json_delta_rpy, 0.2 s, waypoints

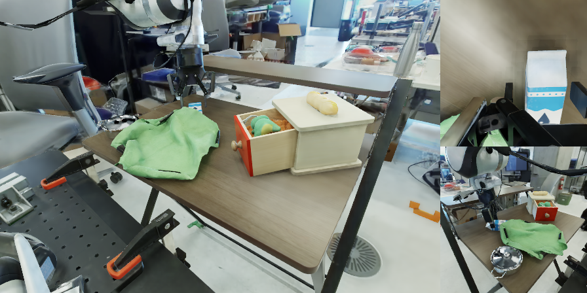R 687 204 34, -14 -15 -98, 75 -66 -1, 67. Camera 239 -361 315, 60 61 -52, 70 -72 -4

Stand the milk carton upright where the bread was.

{"arm": {"position": {"x": 7.4, "y": 3.5, "z": -14.6}, "rotation": {"roll": 0.8, "pitch": -1.0, "yaw": 0.3}, "grip": 0.30}}
